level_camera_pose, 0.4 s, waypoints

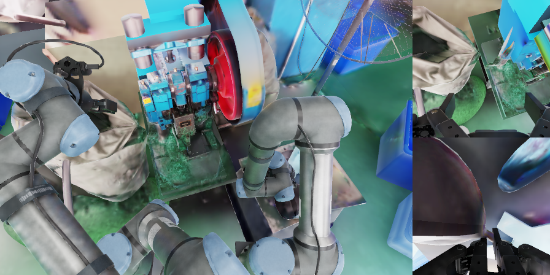R 428 1163 486, 50 86 6, -19 4 98, 10. L -326 590 473, 3 88 48, 100 -3 -1, 88. Camera 1053, 0 84 54, 100 0 0
R607791372550586506481504598010 L418647368503588548600497499088

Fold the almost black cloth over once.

R607792371553582520467498594000
